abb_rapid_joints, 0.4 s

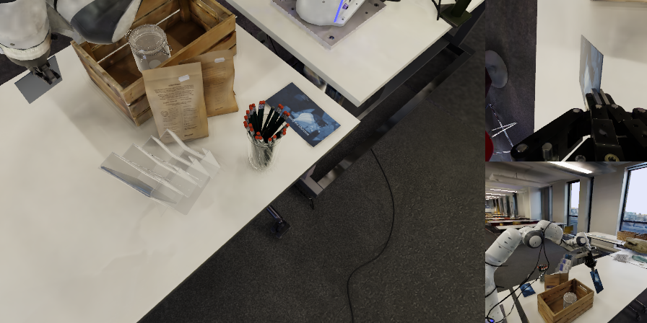R joints -8 41 7 -74 -38 116 7, 755 -143 221, 7 -49 -87, -12 86 -49, 0. Camera 789 527 827, -31 -34 -89, -74 67 1
MoveAbsJ [-8.1,41.1,7.4,-74.5,-37.6,116.2,7.3], vmax, fine, tool0;
g_MoveTo 0.4;

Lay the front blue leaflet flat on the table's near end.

MoveAbsJ [-9.0,47.9,6.7,-71.0,-38.4,120.3,6.1], vmax, fine, tool0;
g_MoveTo 0.3;
